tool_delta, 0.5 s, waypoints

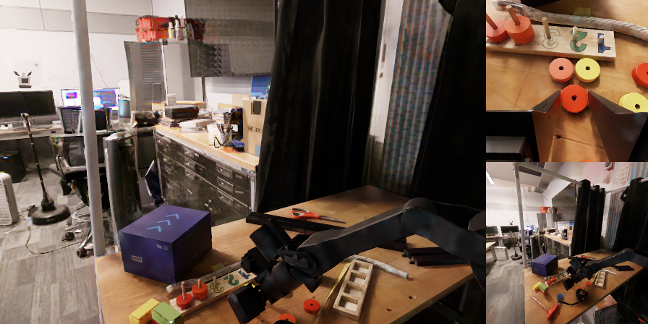R 18 487 586, -42 76 49, 75 0 66, 34. Camera 506, -1 27 96, 100 2 0

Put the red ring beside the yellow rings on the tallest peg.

R525490480500500500494
